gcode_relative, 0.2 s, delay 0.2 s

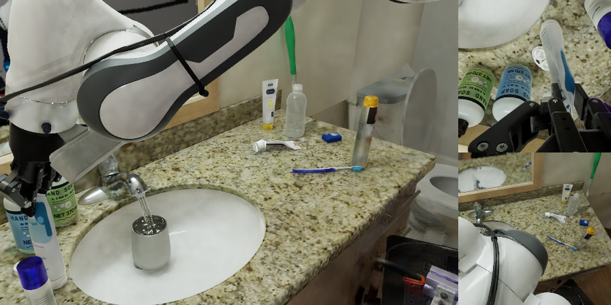R 724 250 171, 35 0 -93, -3 100 -1, 19. Camera 246 626 527, 33 -83 -45, -93 -37 0

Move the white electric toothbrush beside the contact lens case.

G91 G1 X-0.6 Y0.1 Z0.2 A0.0 B0.0 C0.0 S0.4
